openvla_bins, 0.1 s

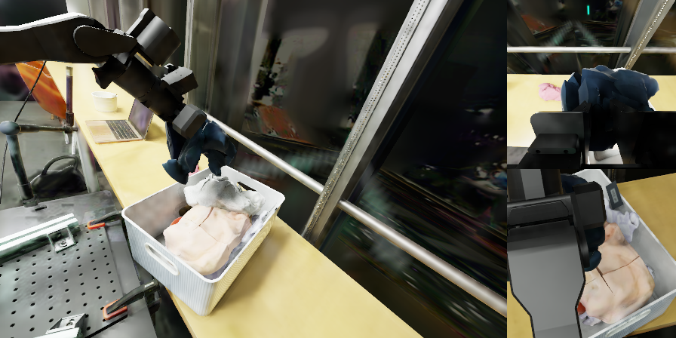R -148 -103 499, 39 36 85, 69 50 -53, 14. Camera 545, 22 -85 -48

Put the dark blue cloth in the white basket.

137 141 119 121 131 134 0
